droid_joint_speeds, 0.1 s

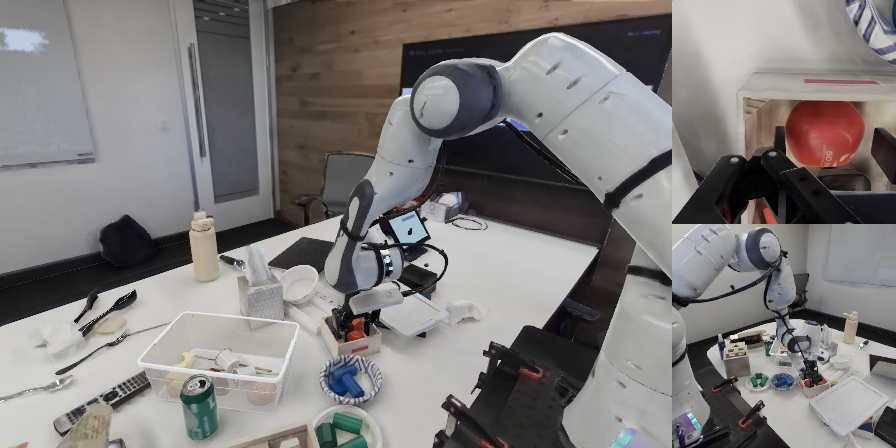R joints 3 52 -8 -116 21 167 1, 545 -70 45, 0 -1 -100, 41 91 -1, 64. Camera 79 545 657, 63 -70 -35, -74 -68 3

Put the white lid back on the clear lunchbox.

[0.10, -0.43, -0.16, -0.24, -0.03, -0.21, -0.01, 0.28]
